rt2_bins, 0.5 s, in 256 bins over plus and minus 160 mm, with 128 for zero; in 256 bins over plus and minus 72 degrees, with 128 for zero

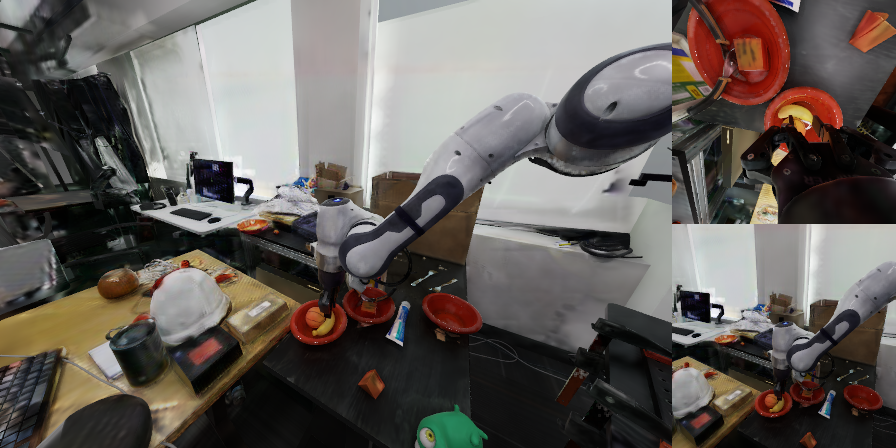R 709 205 93, 6 -3 -100, -52 85 -6, 39. Camera 324 527 565, 70 -62 -36, -66 -75 1

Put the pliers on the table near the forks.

0 101 56 137 88 127 173 142
